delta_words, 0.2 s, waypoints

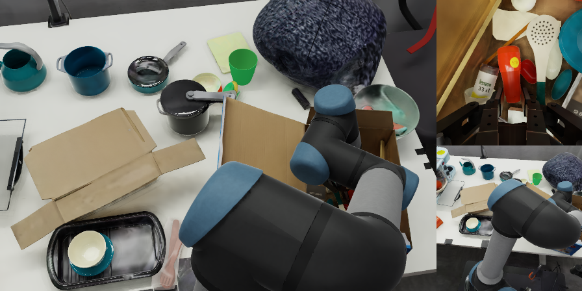R 311 1015 532, 31 93 -19, -94 26 -23, 25. Camera 1052, 0 84 54, 100 0 0

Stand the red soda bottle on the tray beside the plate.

R left 1 down 3 away 2 tipaway 0 open 1
